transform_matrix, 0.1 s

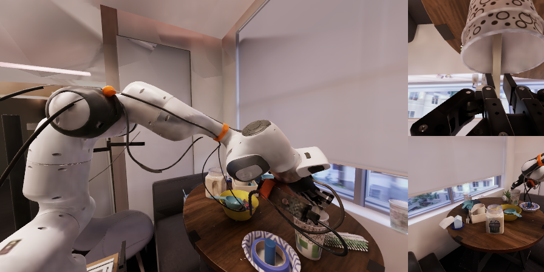R 708 -254 153, 69 -10 -72, 14 99 0, 17. Camera 216 -455 401, 43 90 -7, 90 -44 -2
matrix: -0.711 0.141 0.688 0.708 0.101 0.990 -0.099 -0.254 -0.696 -0.001 -0.718 0.153; gripper: 0.017

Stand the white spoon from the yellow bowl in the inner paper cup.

matrix: -0.714 0.139 0.686 0.693 0.101 0.990 -0.096 -0.251 -0.693 0.001 -0.721 0.185; gripper: 0.018
